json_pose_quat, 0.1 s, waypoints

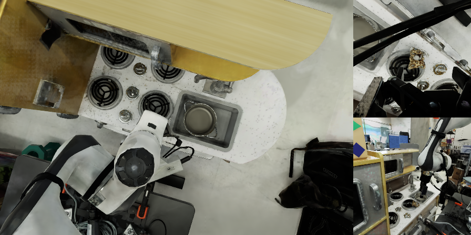R 523 -53 140, 11 10 -99, -64 77 1, 84. Camera 575 -135 887, 4 1 -100, 32 -95 0
{"arm": {"position": [0.523, -0.053, 0.140], "rotation": [0.070, -0.337, 0.939, 0.030], "gripper": 0.084}}

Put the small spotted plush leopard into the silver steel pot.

{"arm": {"position": [0.539, -0.052, 0.119], "rotation": [0.080, -0.338, 0.937, 0.029]}}
